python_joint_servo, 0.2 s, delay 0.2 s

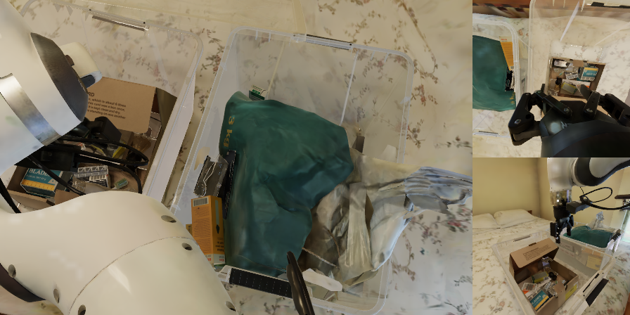R joints 22 24 28 -87 -11 101 46, 458 446 250, -6 -9 -99, -11 99 -8, 88. Camera 267 132 958, 32 8 -94, 25 -97 0
arm.servo_j([0.376, 0.412, 0.492, -1.519, -0.197, 1.769, 0.802])
arm.gripper.move(0.088)

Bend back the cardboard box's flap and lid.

arm.servo_j([0.481, 0.593, 0.476, -1.297, -0.263, 1.820, 0.966])
